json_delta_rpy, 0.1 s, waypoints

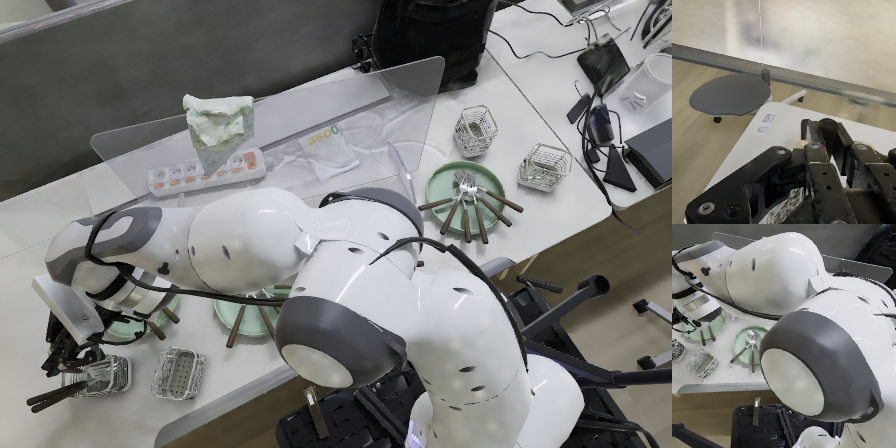R 415 597 243, -32 87 -38, 94 34 0, 14. Camera 138 173 1039, 34 -17 -92, -45 -89 0

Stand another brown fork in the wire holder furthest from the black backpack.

{"arm": {"position": {"x": 0.9, "y": 2.5, "z": -19.7}, "rotation": {"roll": -0.5, "pitch": -0.1, "yaw": 0.3}, "grip": 0.00}}
